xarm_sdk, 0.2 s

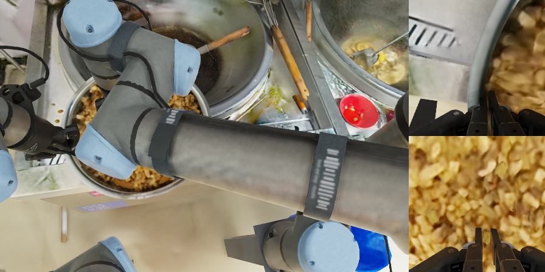R 402 73 190, 6 -1 -100, 12 -99 1, 11. L 339 223 163, 7 -23 -97, 25 -94 24, 4. Camera 79 5 755, 38 -17 -91, -20 -97 10
right.set_servo_cartesian([402.2, 72.9, 190.3, 179.3, -3.3, 6.8])
right.set_gripper_position(109)
left.set_servo_cartesian([338.6, 222.8, 163.0, 166.2, -0.4, 14.8])
left.set_gripper_position(40)

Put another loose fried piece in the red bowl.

right.set_servo_cartesian([402.2, 72.4, 202.1, 179.3, -3.3, 6.8])
right.set_gripper_position(108)
left.set_servo_cartesian([338.7, 222.8, 163.2, 166.3, -0.3, 14.8])
left.set_gripper_position(0)
